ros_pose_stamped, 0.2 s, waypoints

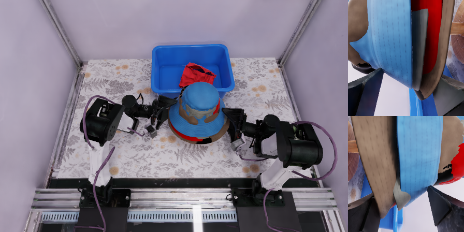R 301 -176 161, 28 96 0, 1 0 100, 66. L 346 28 156, -15 -99 -1, -2 1 -100, 72. Camera -186 16 976, 51 1 -86, 0 -100 -2
right_pose: {position: {x: 0.3007, y: -0.1757, z: 0.1607}, orientation: {x: 0.104, y: 0.699, z: 0.700, w: 0.098}}
right_gripper: {position: 0.0664}
left_pose: {position: {x: 0.3458, y: 0.0280, z: 0.1562}, orientation: {x: -0.047, y: -0.708, z: 0.702, w: 0.060}}
left_gripper: {position: 0.0719}

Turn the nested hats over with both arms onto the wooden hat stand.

right_pose: {position: {x: 0.3010, y: -0.1760, z: 0.1604}, orientation: {x: 0.105, y: 0.699, z: 0.700, w: 0.099}}
right_gripper: {position: 0.0924}
left_pose: {position: {x: 0.3460, y: 0.0281, z: 0.1550}, orientation: {x: -0.043, y: -0.708, z: 0.702, w: 0.064}}
left_gripper: {position: 0.0924}
